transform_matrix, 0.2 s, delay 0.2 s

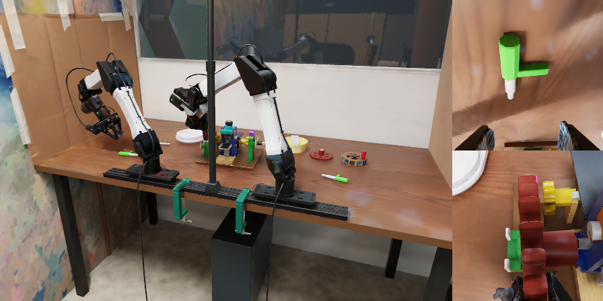R 230 132 163, 78 9 -62, 6 -100 -7, 11. L 192 541 94, 16 -47 -87, 98 20 7, 42. Camera -982 -405 575, 88 32 -36, 34 -94 0
right matrix: 0.625 0.065 0.778 0.230 -0.012 -0.996 0.093 0.132 0.780 -0.067 -0.622 0.163; gripper: 0.011
left matrix: -0.139 0.978 0.157 0.192 0.862 0.198 -0.467 0.541 -0.488 0.070 -0.870 0.094; gripper: 0.042

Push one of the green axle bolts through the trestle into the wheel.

right matrix: 0.554 0.029 0.832 0.234 0.002 -0.999 0.034 0.117 0.832 -0.017 -0.554 0.158; gripper: 0.000
left matrix: -0.117 0.992 0.049 0.183 0.861 0.126 -0.492 0.559 -0.494 -0.015 -0.869 0.062; gripper: 0.043
